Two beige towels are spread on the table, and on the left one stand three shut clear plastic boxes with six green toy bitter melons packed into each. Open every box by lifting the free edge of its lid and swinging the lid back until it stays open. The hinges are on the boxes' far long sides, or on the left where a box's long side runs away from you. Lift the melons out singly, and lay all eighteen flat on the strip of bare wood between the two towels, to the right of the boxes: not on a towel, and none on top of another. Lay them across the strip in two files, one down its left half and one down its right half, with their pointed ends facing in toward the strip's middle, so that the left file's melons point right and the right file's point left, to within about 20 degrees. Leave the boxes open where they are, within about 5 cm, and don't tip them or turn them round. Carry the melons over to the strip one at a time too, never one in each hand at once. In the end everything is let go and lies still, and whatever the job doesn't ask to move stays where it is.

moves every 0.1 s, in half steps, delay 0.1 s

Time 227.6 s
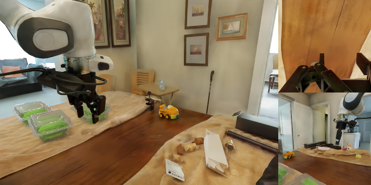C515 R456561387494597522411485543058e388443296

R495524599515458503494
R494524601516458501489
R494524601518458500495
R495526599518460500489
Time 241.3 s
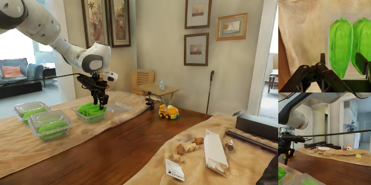C515 R441585482482597518433475570058e403480369

R487518507503504504500
R487518509503504504500
R487518509505506503500
R490518510505506503500
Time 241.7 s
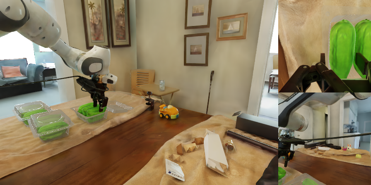C515 R441588482483597517433475570058e403482370

R490518510505506503500
R491512508503504504500
R491506506503504504500
R493500507503504504500
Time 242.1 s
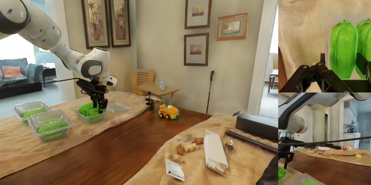C515 R440591483483597518433475570058e403483371

R493498507503504504500
R493498507503504504500
R493500505503504504500
R495500505503504504500
